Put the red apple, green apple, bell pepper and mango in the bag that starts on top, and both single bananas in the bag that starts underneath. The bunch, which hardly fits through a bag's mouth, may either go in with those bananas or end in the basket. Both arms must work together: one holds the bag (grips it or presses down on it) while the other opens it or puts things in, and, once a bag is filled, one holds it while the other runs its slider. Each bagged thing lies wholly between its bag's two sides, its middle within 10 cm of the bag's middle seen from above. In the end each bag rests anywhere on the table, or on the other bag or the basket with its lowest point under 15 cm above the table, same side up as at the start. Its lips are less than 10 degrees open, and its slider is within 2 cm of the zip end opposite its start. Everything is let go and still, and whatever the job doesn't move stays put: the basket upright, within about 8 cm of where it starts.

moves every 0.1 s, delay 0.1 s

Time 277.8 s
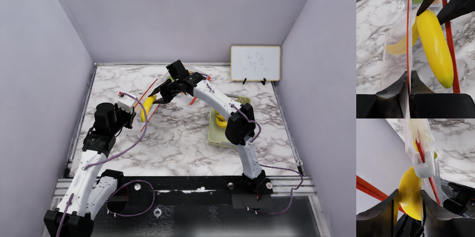C561 R474694381431570519549564441031 L456686361538540583588512454002

R510501495499499501490 L500498501
R510496494499499501490 L500498501
R511495493 L500499501
R512496492499499500490 L500499501
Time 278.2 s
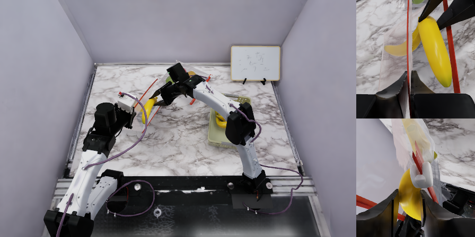C561 R474696381432570519549564441031 L456686361538540583588511454002

R512497492
R510495493 L499499502
R510493494 L499499502
R509492494 L499499502
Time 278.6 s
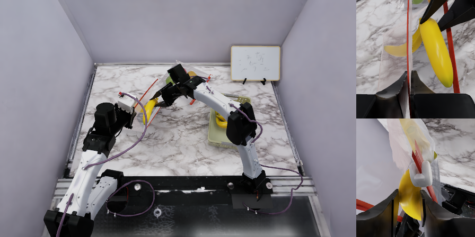C561 R475697381432571519550563441031 L456686361538540583588511454002

R509492494
R509492494
R508492495
R505494496
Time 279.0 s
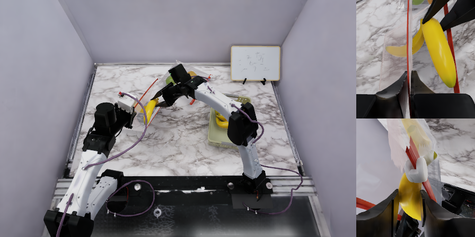C561 R477695380431570519549564441031 L456685361539539584588512454002

R503499496
R501504496 L500502499
R501506497 L500503499
R500504498 L500502499
